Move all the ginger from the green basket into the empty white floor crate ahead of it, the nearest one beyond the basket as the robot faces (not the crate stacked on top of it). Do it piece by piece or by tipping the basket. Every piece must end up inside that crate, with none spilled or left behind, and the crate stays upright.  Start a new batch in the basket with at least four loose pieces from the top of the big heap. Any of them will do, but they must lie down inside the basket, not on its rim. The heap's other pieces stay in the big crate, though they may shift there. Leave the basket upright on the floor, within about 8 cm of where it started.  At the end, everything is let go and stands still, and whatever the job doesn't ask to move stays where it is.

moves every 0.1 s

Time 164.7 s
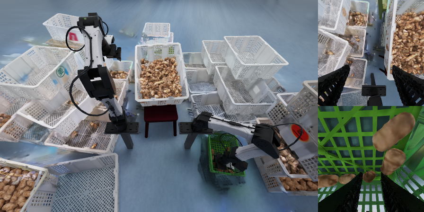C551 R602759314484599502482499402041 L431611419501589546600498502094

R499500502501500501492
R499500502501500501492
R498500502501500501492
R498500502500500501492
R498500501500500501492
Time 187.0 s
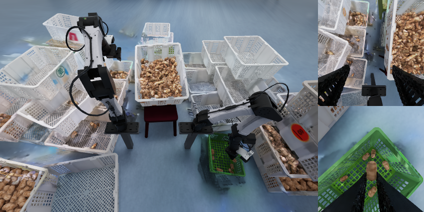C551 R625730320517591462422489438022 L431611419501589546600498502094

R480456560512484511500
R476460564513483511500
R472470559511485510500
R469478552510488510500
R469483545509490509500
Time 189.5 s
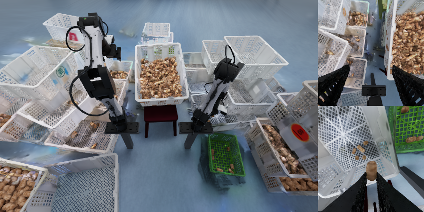C551 R600712394509600498471501404022 L431611419501589546600498502094

R496509535503494503500
R498512534503494503500
R498515533502494503500
R499520539502493503500
R498515531502494502500
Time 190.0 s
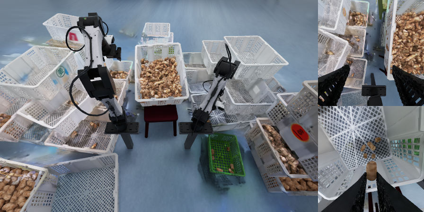C551 R601719410506600500479501402022 L431611419501589546600498502094

R498518530503494502500
R499522530503494502500
R500528536503493502500
R499522531503493501500
R500524530503493501500
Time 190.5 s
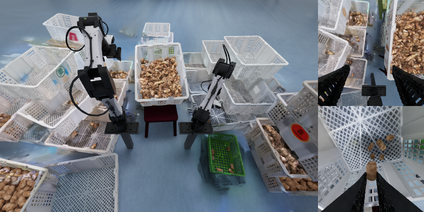C551 R601728420504600500485501401022 L431611419501589546600498502094

R500528528503493501500
R500535528502493502500
R497529522502494502500
R497526517502494502500
R497523514502494502500
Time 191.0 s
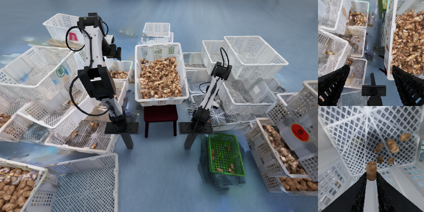C551 R602739426502600499487499401022 L431611419501589546600498502094

R497523512502495502500
R496521509502495501500
R496516508502495501500
R497514509502495501500
R498512510502495501500
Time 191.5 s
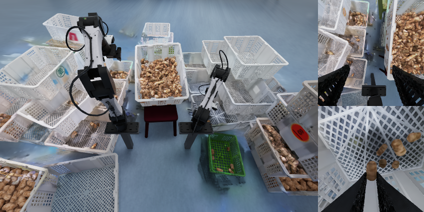C551 R602746427501600497488498401022 L431611419501589546600498502094

R497512508502495501500
R495512505501495501500
R494513503501495501500
R495512504501495501500
R496509505502495501500
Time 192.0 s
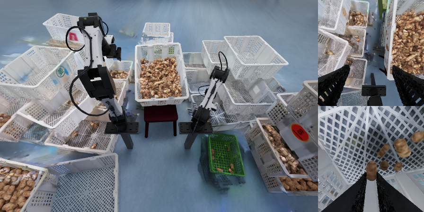C551 R602749427500600496488496401022 L431611419501589546600498502094

R497505506503495501500
R497503506503495501500
R497503506503496501500
R497503506502496501500
R497503505502496500500
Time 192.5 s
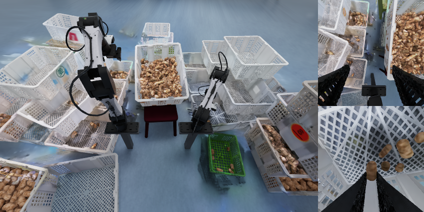C551 R601750428500600497490497401022 L431611419501589546600498502094

R497503503501497500500
R498502502
hold
hold
hold
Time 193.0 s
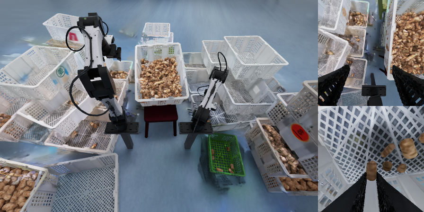C551 R601750429500600498493498400022 L431611419501589546600498502094

hold
hold
R501490500500501500535
R501480499500501500535
R501459491500500500520
R500438483
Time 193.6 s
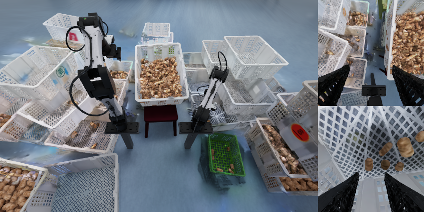C551 R600749428500600498493498400056 L431611419501589546600498502094

R501425472500499500500
R502426464500499499500
R501444454498499500500
R497460447495499502500
R494470448495499502500
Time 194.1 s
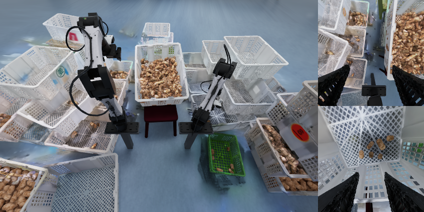C551 R600726417501600500495500400056 L431611419501589546600498502094

R495477461496499501500
R496478462497499500500
R498478460
R498477452
R502480464
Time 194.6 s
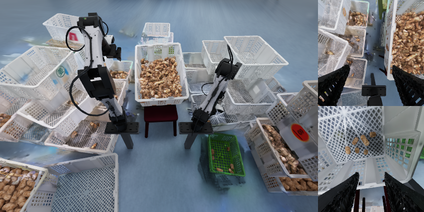C551 R597719400498600496495496400056 L431611419501589546600498502094

R504483467500500497500
R504485463499500496500
R504485453499501495500
R507487465499501495500
R513489467500501493500
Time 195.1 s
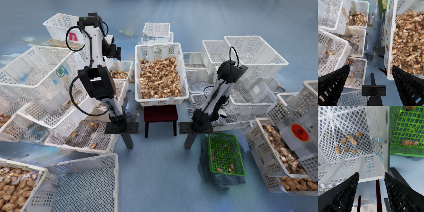C551 R596716387497600495493495400056 L431611419501589546600498502094

R517491465500501492500
R518491455499502492500
R516491465498501492500
R520493469498500491500
R525495467498501490500
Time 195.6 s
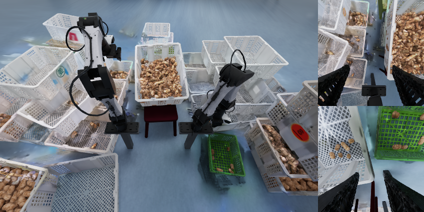C551 R601715374502600496489496401056 L431611419501589546600498502094

R528496459498503489500
R523495467497503490500
R524497470497501490500
R528499469497500489500
R533501462497502489500
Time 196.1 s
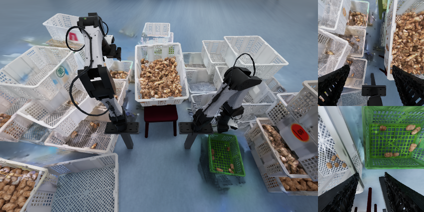C551 R609715364508600496484497401056 L431611419501589546600498502094

R524502468496502491500
R524507472496500491500
R531510473496499489500
R537514469496500487500
R534508475496500488500
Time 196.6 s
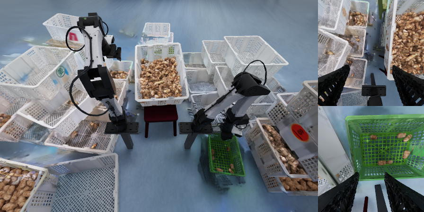C551 R616722352514599493480496402056 L431611419501589546600498502094

R538510480497498485500
R541514483497497484500
R543522480498497483500
R536514483498498485500
R537515489499497483500
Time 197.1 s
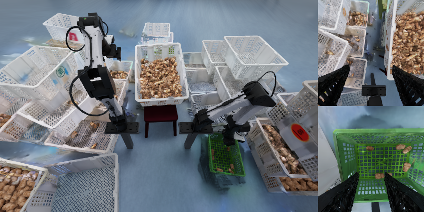C551 R624731346524597492483496402056 L431611419501589546600498502094

R538518494499495481500
R538526495500495481500
R532517495500497484500
R532511495501498484500
R531507496501498485500
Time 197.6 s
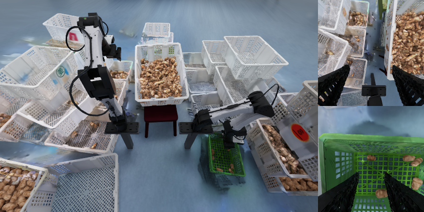C551 R631743345536593494488498401056 L431611419501589546600498502094

R526510496501498487500
R518509496500499490500
R516504497500499491500
R516501497500500492500
R516500496500501493500
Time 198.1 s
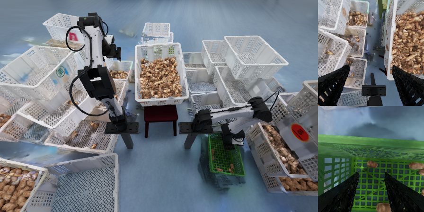C551 R634749345540591494490498401056 L431611419501589546600498502094

R514501496501501494500
R511502496501501495500
R509503496501501495500
R509502496500501496500
R509498496500501495500
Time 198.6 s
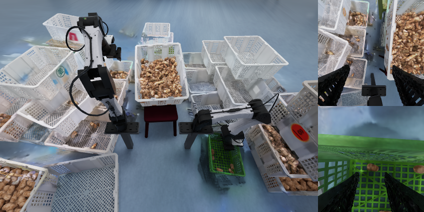C551 R636752345542591495490499401056 L431611419501589546600498502094

R509495496500501495500
R508494496500501496500
R506495496500501496500
R506495496500501496500
R506495497500501496500
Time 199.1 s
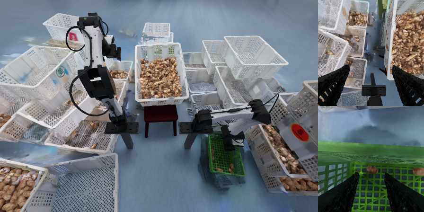C551 R637752345543590495490499401056 L431611419501589546600498502094

R503496498
R501498499
hold
hold
hold
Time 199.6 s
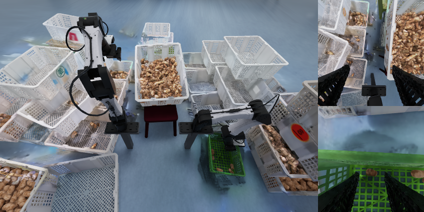C551 R639751344546588494489499401056 L431611419501589546600498502094

hold
R501507500
R503513499
R503518498
R506517498500501500500
R508512498
R506510499
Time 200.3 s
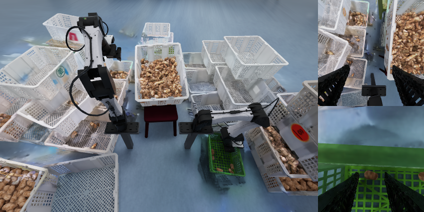C551 R639757344545589494489499401056 L431611419501589546600498502094

R502508500500501501500
R498507500
R495506501500500502500
R494506501
R496505501
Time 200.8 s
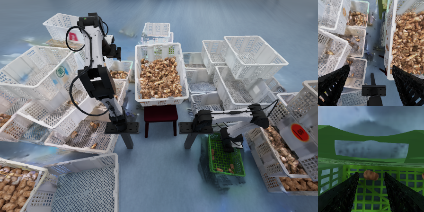C551 R638759344544589494489499401056 L431611419501589546600498502094

R498503501
hold
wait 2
R501501501500500501495
R501501500500500501495
R500501500500500501492
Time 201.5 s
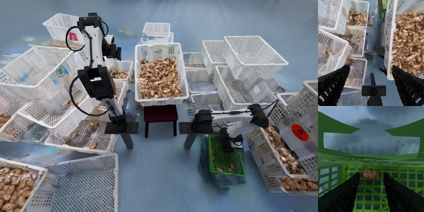C551 R638759344544590494489499401052 L431611419501589546600498502094

R500501500500500501492
R499501501500500501492
R499501500500500501492
R498501500500501501492
R498501500500501501492
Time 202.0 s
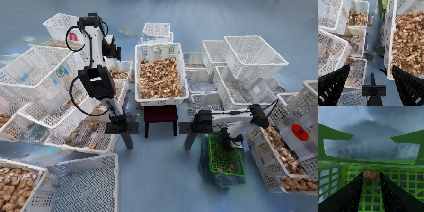C551 R638759344545589494489499401037 L431611419501589546600498502094

R498501500500500501492
R498501499500500501492
R498501499500500501492
R498501500500500501492
R498501501500500501495
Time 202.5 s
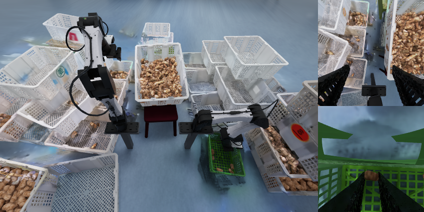C551 R638759344544589494489499401030 L431611419501589546600498502094

R498501500500500501495
R498501500500500501506
R498501500
R498501500
hold
R498490500
R498479500
R494456500499498502500
R494434500499497503500
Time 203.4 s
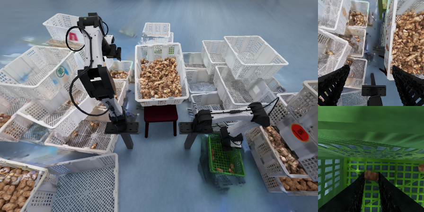C551 R634757344540592495489499401030 L431611419501589546600498502094

R495422501497492504500
R492423503496489506500
R476437509496484512500
R459449515497481518500
R448461526497479521500
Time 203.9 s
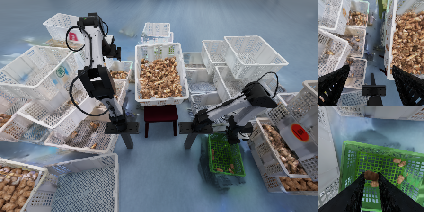C551 R629726346531595495502494400030 L431611419501589546600498502094

R446465535499477521500
R448473538499479519500
R451479535500483517500
R454484532500485515500
R465488522500490511500
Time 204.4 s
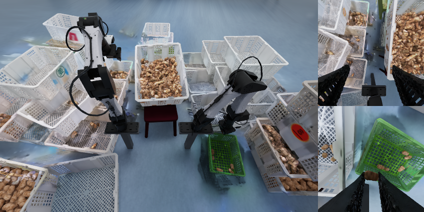C551 R615717360513599499530496405030 L431611419501589546600498502094

R469489523501492508500
R470490527501492506500
R467489534501490506500
R475490526501493505500
R479493527502494503500
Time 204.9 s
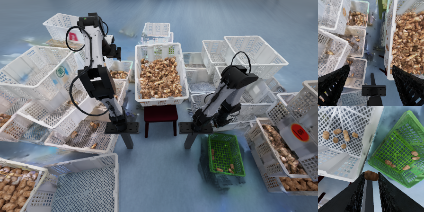C551 R605714370505600500545498411030 L431611419501589546600498502094

R480495530502494502500
R480496540502491501500
R485496531502493501500
R496499532504495499500
R503503537505494497500
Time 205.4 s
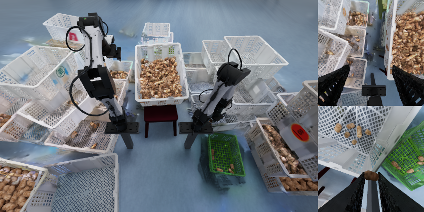C551 R598714382503600501556499417030 L431611419501589546600498502094

R505507545506492496500
R505506539506493496500
R513507540508495494500
R518509544510495493500
R520513551511492492500
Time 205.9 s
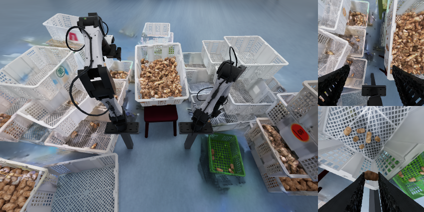C551 R598718392504600502564499424030 L431611419501589546600498502094

R518509543510494493500
R519510544511494492500
R520512545511493491500
R521517551512491491500
R518511543510492492500
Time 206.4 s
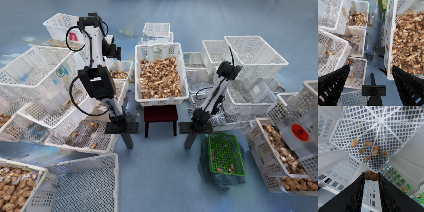C551 R603725404508599509571500429030 L431611419501589546600498502094

R520512543511492491500
R521514544512492490500
R522521548512490490500
R518514540510492491500
R518515540510492491500
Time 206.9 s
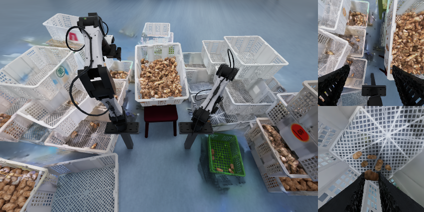C551 R608735416513598516576500435030 L431611419501589546600498502094

R518519540511492491500
R518526541510492491500
R514520534509493493500
R512516530508494493500
R512513528508495494500
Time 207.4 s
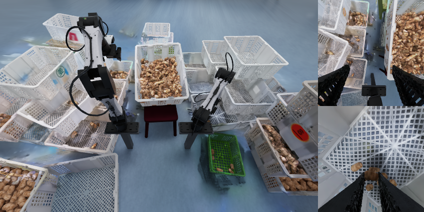C551 R611745423516596521580500440030 L431611419501589546600498502094

R511514525507496495500
R508513521506496495500
R506509519506496496500
R506506519506496496500
R506505518506497496500
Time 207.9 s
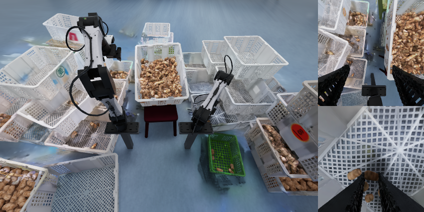C551 R612752425516596522581499441030 L431611419501589546600498502094

R506505518506497496500
R505505516505497496500
R505506516505497497500
R505504516505497497500
R505502515505497497500
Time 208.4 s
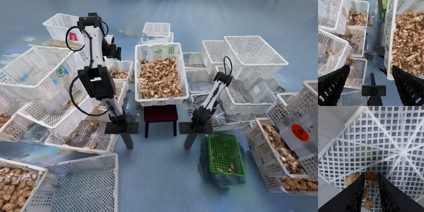C551 R613755426517596522581499441030 L431611419501589546600498502094

R504499514505498497500
R504498513505498497500
R504498513505498497500
R503498513505498497500
R503498512504498497500
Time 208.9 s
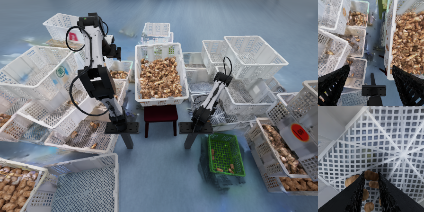C551 R614755428518596523581499442030 L431611419501589546600498502094

R502498509504498498500
R502498506502499499500
R501499502
hold
hold
hold
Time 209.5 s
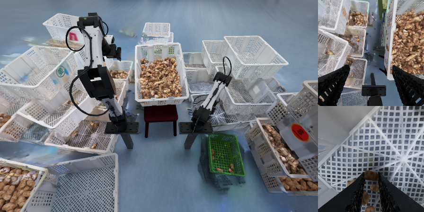C551 R614754430519595526582500443030 L431611419501589546600498502094

R499491498500500500540
R499481497500500500540
R498459491498498500523
R498437487498496499500
R501422482497494497500
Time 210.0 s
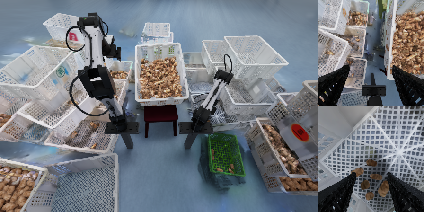C551 R612745427518595525584499446069 L431611419501589546600498502094

R501421475495493497500
R494435456490491499500
R490446439486491500500
R488461434485491501500
R488469438485492501500
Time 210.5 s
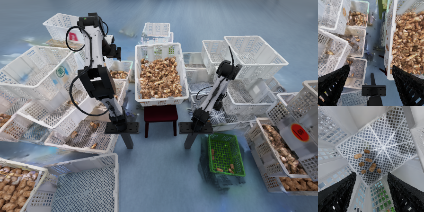C551 R611722416519595523589493455069 L431611419501589546600498502094

R490474444487492501500
R491482457489494501500
R493484455489494501500
R492485450489494501500
R491483442488494502500
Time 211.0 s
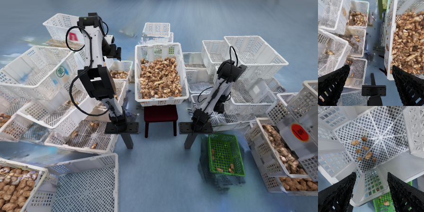C551 R609715401517597516593490465069 L431611419501589546600498502094

R493485453490496501500
R493488455490496502500
R492492450490495503500
R491492440489496504500
R491493452491497503500
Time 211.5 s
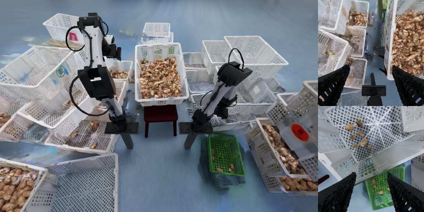C551 R610711387516598511594488468069 L431611419501589546600498502094

R491495455492496503500
R492497453492496504500
R493498445491497505500
R492497456493498504500
R491499459493497504500
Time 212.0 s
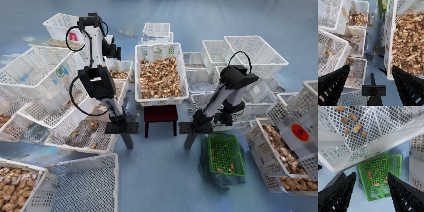C551 R612711371515599505595488470069 L431611419501589546600498502094

R491501456493497505500
R493503449493498505500
R490503459494499505500
R488507462493497506500
R488511460493497507500
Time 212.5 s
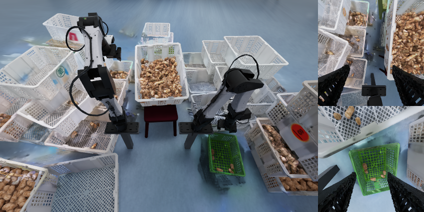C551 R614712357513599501595488471069 L431611419501589546600498502094

R491514452492498507500
R495509462493499504500
R502508465493497502500
R506510463492496501500
R506514455491497502500
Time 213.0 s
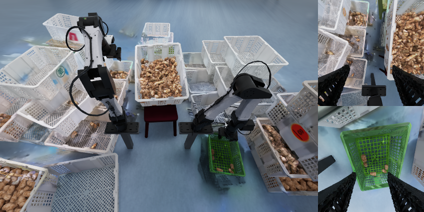C551 R614718343508600496596491472069 L431611419501589546600498502094

R502510463492498502500
R501511464491497502500
R501513463490497503500
R499518457489497504500
R498513464491499504500
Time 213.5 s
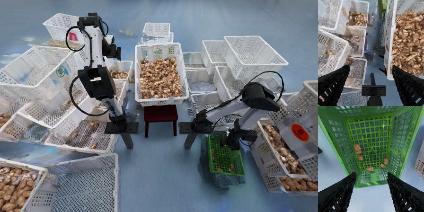C551 R615725330506599488596491474069 L431611419501589546600498502094

R497514465490498504500
R496517464490497505500
R492522458489498506500
R492515466491499506500
R491517467491498506500
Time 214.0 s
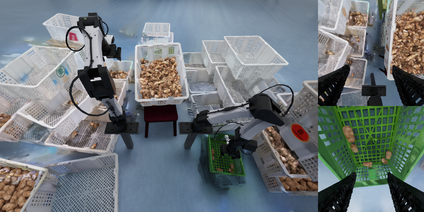C551 R616733319503598480597493477069 L431611419501589546600498502094

R490520468491498506500
R487526465490498507500
R485520471491500507500
R488517476492499506500
R491515481494499504500
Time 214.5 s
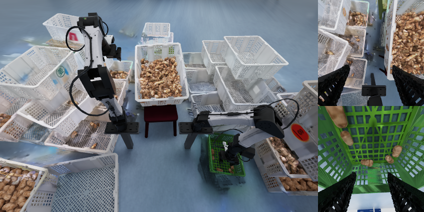C551 R614743310500596474598495481069 L431611419501589546600498502094

R489516482495500505500
R487514484495501505500
R487510487496501505500
R488508490496501504500
R488506492497501504500
